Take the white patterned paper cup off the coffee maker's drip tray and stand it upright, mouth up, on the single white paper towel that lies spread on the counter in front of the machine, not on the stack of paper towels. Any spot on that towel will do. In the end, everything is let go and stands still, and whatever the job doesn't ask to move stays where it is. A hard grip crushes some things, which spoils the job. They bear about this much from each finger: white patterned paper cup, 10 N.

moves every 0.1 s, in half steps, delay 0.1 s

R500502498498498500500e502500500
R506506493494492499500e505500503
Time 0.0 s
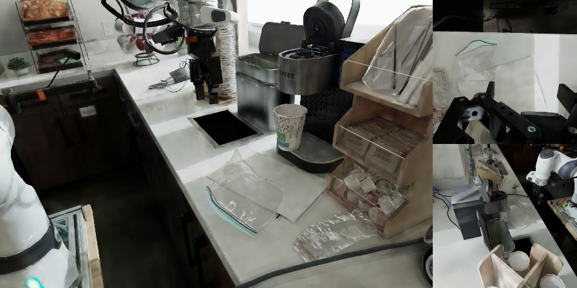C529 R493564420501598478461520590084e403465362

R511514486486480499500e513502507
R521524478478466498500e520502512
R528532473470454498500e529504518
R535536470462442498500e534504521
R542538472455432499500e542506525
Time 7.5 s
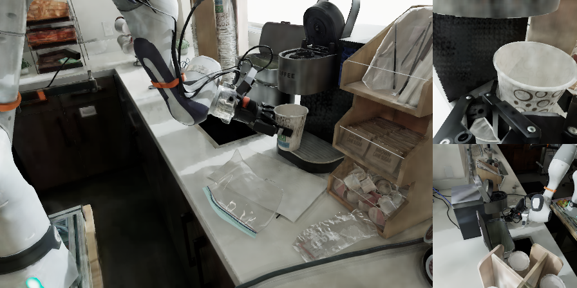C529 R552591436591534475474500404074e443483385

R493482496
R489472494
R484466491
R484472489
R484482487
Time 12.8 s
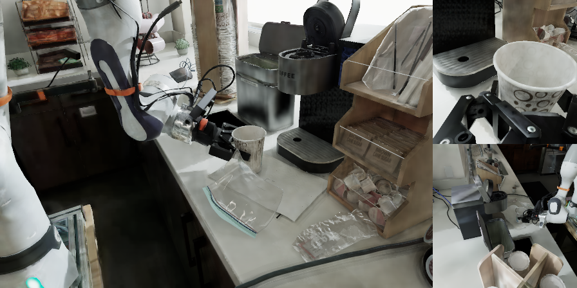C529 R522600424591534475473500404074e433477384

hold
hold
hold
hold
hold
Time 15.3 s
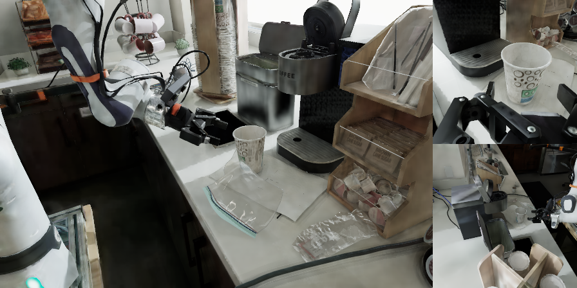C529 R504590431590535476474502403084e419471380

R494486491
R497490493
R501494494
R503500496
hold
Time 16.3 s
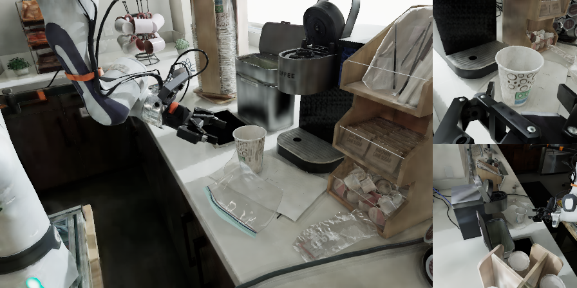C529 R503588429590534475473500404084e417470379

R502504502
R502504502
R502504502
R502502502
hold
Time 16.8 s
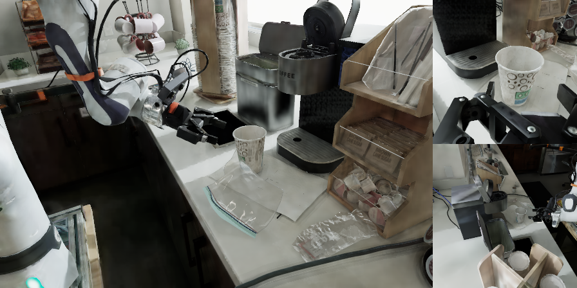C529 R503588429590535475473500404084e418470379

hold
hold
hold
hold
hold
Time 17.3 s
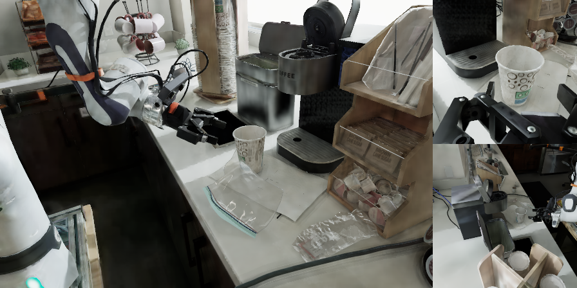C529 R503588429590535475473500404084e418470379

done
